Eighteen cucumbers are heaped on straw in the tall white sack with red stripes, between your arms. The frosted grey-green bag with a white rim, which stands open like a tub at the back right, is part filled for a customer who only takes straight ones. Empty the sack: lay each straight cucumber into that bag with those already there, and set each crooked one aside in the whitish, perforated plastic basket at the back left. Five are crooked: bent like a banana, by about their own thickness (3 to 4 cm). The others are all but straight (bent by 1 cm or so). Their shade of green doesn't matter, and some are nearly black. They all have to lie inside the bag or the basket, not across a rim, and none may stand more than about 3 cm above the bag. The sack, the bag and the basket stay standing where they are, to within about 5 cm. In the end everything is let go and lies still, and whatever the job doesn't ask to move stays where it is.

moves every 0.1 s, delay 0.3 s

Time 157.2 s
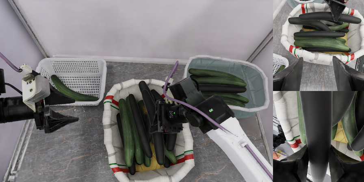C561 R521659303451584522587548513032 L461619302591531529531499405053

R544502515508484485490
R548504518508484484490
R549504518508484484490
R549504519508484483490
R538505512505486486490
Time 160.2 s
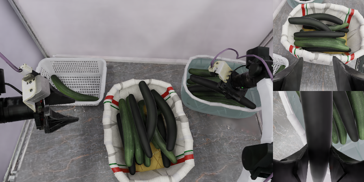C561 R599673344480593532549481585032 L461619302591531529531499405053

R513533524502477495490
R506535523502477496490
R501538521501476498490
R499532517501479498490
R498536514500479499490
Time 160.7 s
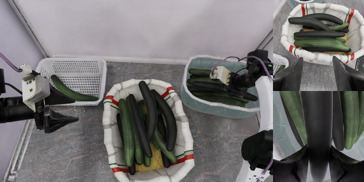C561 R607686353480593530529477593032 L461619302591531529531499405053

R497538512500480500490
R497535508500484500490
R497534503499489501490
R496527497498493501490
R496520497498495501490
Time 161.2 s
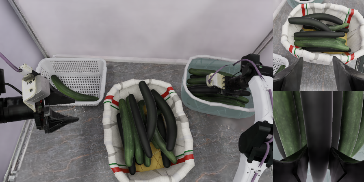C561 R608699360475593528508474596032 L461619302591531529531499405053

R496512497498496501514
R496509496498496501514
R496509496498496501513
R496508499499496501500
R495509499499496500500
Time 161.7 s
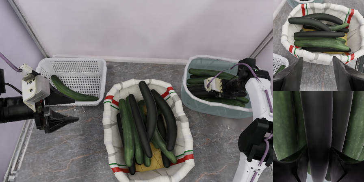C561 R608704359474593526506475597043 L461619302591531529531499405053

R495508499499496500500
R496508499499496500500
R497506498
R497503498
R497494496
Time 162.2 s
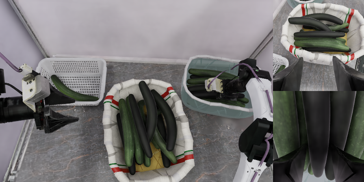C561 R608704359474593526504474597045 L461619302591531529531499405053

R496485494
R493471495501506502500
R490459497503513503500
R487449497505520504500
R483439500508525504500
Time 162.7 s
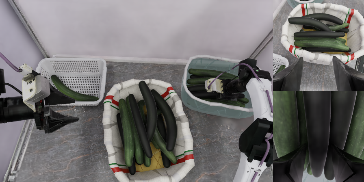C561 R608703360473592527503473596045 L461619302591531529531499405053

R480435501510528505500
R480440501510529506500
R483449500508530507500
R487456501508531507500
R488460502508532507500
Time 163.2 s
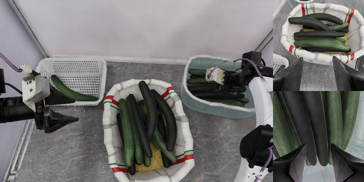C561 R602685363476586545524461589045 L461619302591531529531499405053

R489460502509532507500
R490459503510532508500
R492459503511533508500
R495464502511532508500
R497469501511532508500
